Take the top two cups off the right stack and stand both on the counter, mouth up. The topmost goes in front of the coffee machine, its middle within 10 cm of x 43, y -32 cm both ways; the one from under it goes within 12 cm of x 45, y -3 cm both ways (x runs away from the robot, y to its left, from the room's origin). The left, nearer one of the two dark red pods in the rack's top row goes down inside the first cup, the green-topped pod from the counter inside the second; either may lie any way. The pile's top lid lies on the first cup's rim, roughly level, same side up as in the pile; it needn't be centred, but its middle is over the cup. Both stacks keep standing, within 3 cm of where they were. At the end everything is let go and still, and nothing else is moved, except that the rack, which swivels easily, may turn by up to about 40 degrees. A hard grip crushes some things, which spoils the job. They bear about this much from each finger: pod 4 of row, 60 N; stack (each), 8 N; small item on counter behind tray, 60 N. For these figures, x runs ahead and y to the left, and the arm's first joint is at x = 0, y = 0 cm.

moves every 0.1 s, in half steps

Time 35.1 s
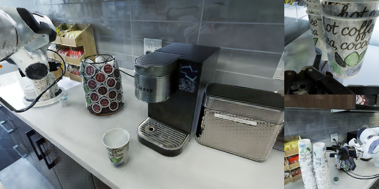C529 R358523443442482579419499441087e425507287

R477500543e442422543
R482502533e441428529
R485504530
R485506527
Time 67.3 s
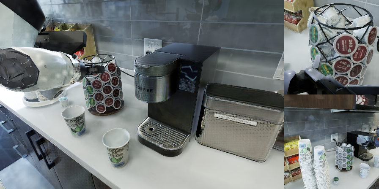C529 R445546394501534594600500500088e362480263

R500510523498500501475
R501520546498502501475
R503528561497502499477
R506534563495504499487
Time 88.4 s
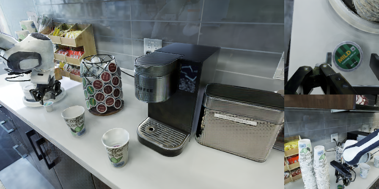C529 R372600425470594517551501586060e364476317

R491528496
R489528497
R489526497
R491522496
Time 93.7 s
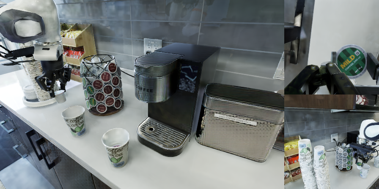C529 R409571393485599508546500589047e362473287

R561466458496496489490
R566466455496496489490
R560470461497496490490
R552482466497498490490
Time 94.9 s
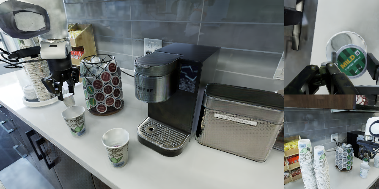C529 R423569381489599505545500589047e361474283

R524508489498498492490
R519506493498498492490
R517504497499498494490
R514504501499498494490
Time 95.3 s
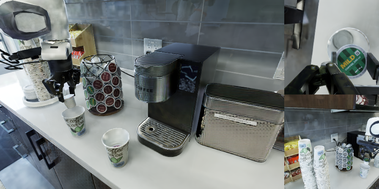C529 R424569380490599504545501589047e361474283

R514502501499498494490
R514502501499498494490
R514502501499498494490
R513502502
R509502504
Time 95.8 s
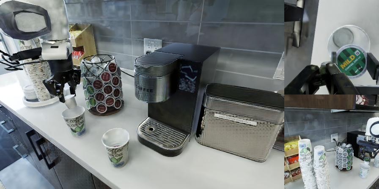C529 R425570379491600504544501590047e361474283

R507502505
R505502504
R502500503
hold
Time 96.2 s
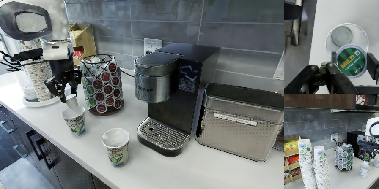C529 R426570380492600504544500590047e361474284

hold
hold
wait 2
R498520504
R494542506
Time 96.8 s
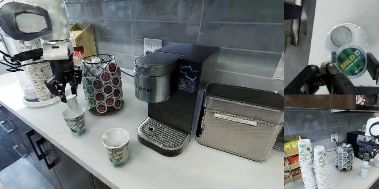C529 R426571380493600504544500590047e361474284

R491542505
R490550503
R492548502
R492546502
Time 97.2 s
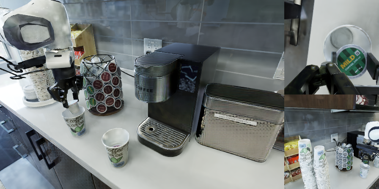C529 R426577381493600503544500590047e362473287

R491534501
R493530500
R493524500
R494524501
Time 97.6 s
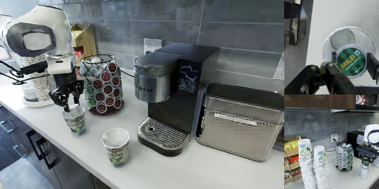C529 R426582381494600503544500590047e363473288

R493524500
R493524500
R493524500
R493522500
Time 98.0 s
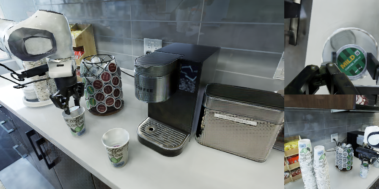C529 R426585381494600502543500590047e363473289

R496516500
R496512500
R496508500
R493506500
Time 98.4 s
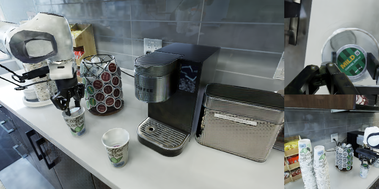C529 R426586381494600502543501590047e364473290

R493504500
R493504500
R493502500
R494502501
R494500501
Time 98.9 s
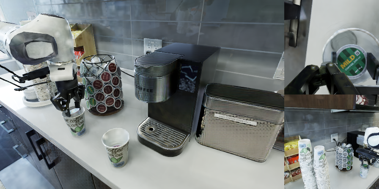C529 R426587380493600503544500590047e364473290

R495498503
R495498503
R497498502
hold
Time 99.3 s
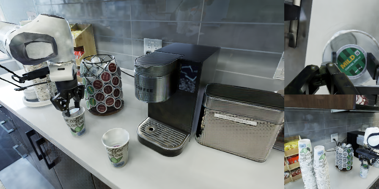C529 R425587381492600503544500590047e364473290

hold
hold
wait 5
R500500500500500500514
R500500500500500500505
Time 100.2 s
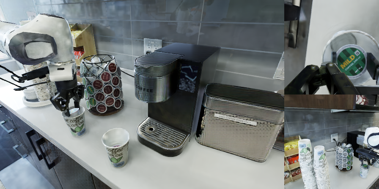C529 R425586381492600504544500590049e364473290

R500500500500500500505
hold
hold
hold
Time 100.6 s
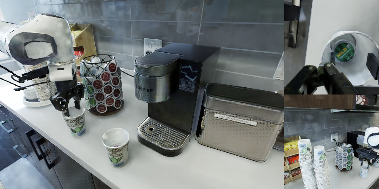C529 R425586381492600504544500590051e364473290

hold
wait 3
R498464501
R497428502
R472418512498494497500
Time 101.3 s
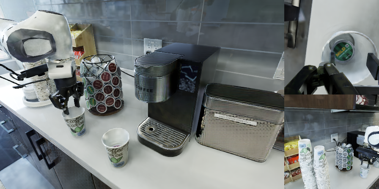C529 R425582381492600505543499590051e363473288

R448420518496492493500
R429434525494490490500
R419458528492488486500
R418478526491488484500
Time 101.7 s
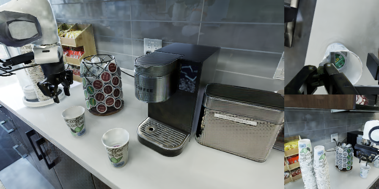C529 R414573387495600506537496593051e360474282

R417492525491488484500
R441500513492492486500
R442500515492492486500
R439500519494490485500
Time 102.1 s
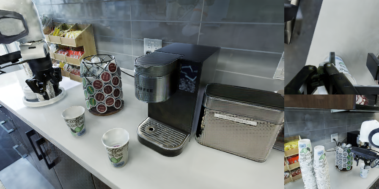C529 R402573391500600504530496595051e358474281

R429500525494488482500
R442500520495492484500
R441500522497492483500
R439500526497490483500
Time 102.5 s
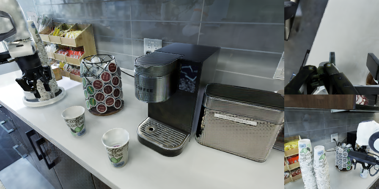C529 R391572395505600503524496597051e357474281

R431500533496490481500
R446502526498492485500
R444502530497492483500
R442504536497490483500
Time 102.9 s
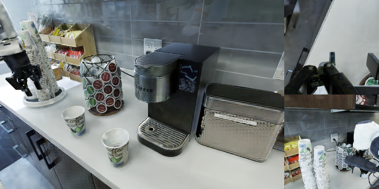C529 R380572398511599503517495598051e356474282

R432504542497488483500
R446504538496492486500
R443502545496492486500
R440502548495490484500
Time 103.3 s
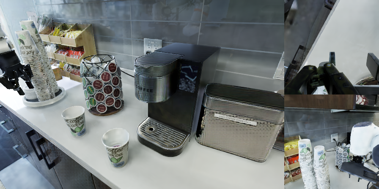C529 R370572402516599504511494599051e355474284

R430502554496488481500
R442502547496492486500
R441504550496492486500
R441504557495490484500
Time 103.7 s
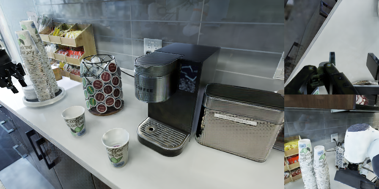C529 R359572407522597505504494600051e354473289

R433504564494488482500
R443504554495492487500
R444506560493492488500
R447506565492492486500
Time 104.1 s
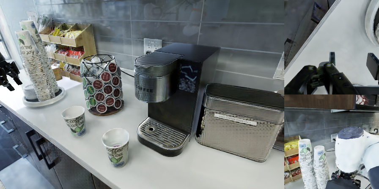C529 R350573414526596507497493600051e354473296

R441506573493490483500
R451506563492494486500
R453510571493494488500
R456510581493494488500
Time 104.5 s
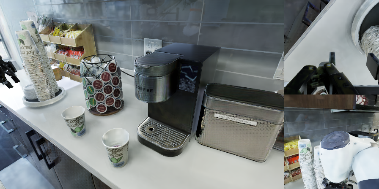C529 R342573422531595508490494599051e353474307

R453510591494492485500
R461510576493496488500
R464512581493496488500
R466512589494496490500
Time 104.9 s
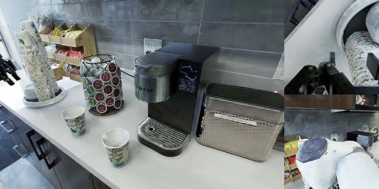C529 R336574432535593509485496599051e353476319

R468512597496494489500
R472512583494496490500
R475514577495498491500
R477512569495498491500
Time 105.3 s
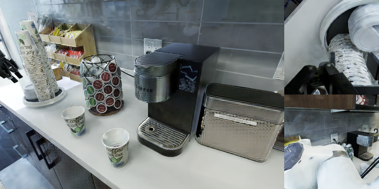C529 R332575443538592510481497598051e353480330

R479508563495500491500
R482506557496500493500
R487506549496500493500
R490506543497500495500
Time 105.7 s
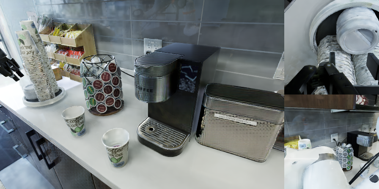C529 R329576449540591510478498598051e352483336

R494506538497502495500
R495504535497502495500
R496504533496500493500
R496504533496500493500
